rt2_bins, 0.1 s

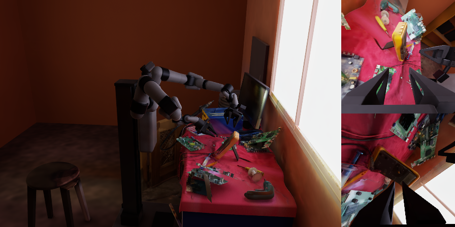R 452 -79 140, 82 -6 -58, 50 58 65, 17. L 555 39 166, -13 -76 -64, -86 -23 45, 48. Base. Camera 425 -1748 876, -13 93 -34, 99 14 0

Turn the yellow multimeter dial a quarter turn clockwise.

1 128 128 128 128 128 128 205 128 128 128 128 128 128 116 128 128 128
